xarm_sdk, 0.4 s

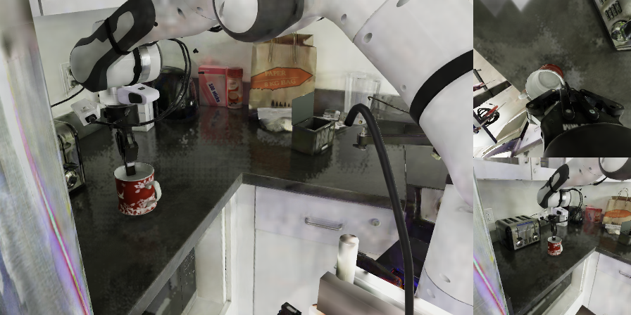R 725 72 103, -8 4 -100, 96 -28 -9, 5. Camera -71 489 539, 65 -63 -42, -70 -71 0
arm.set_servo_cartesian([725.1, 72.3, 103.0, -175.0, -0.7, 73.7])
arm.set_gripper_position(51)

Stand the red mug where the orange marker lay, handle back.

arm.set_servo_cartesian([718.2, 90.4, 78.8, -175.0, 0.1, 60.3])
arm.set_gripper_position(0)
